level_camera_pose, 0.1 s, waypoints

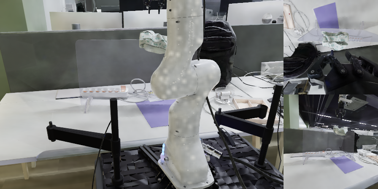R 66 135 1399, -2 99 16, -100 -2 -3, 49. Camera 683, 0 40 91, 100 0 0
R516534600498599516400498497049

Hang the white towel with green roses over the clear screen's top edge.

R518536599501599517400501500048
